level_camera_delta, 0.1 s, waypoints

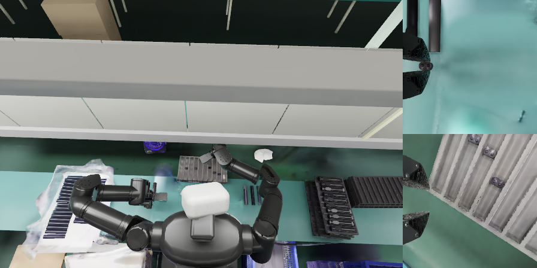R 155 1325 632, 18 94 28, -45 -18 88, 33. L -309 1394 321, 0 100 0, -4 0 -100, 12. Camera 1436, 1 85 52, 100 -1 0

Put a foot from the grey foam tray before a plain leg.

R453510468486534517501 L500501499500500501488
